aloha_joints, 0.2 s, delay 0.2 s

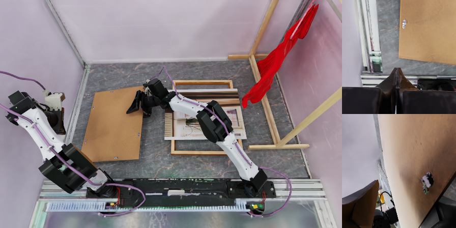R joints 45 146 116 -7 -36 64, 351 229 69, 4 88 -48, 1 -48 -88, 54. L joints 45 80 79 -73 15 43, 199 478 191, 37 0 -93, 0 -100 0, 0. Camera -163 10 952, 50 3 -87, 0 -100 -3
[0.788, 1.393, 1.375, -1.280, 0.264, 0.757, 0.00, 0.784, 2.542, 2.025, -0.122, -0.622, 1.118, 0.62]

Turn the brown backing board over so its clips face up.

[0.624, 1.528, 1.390, -1.147, 0.190, 0.610, 0.17, 0.797, 2.579, 2.228, -0.599, -0.414, 0.974, 0.62]
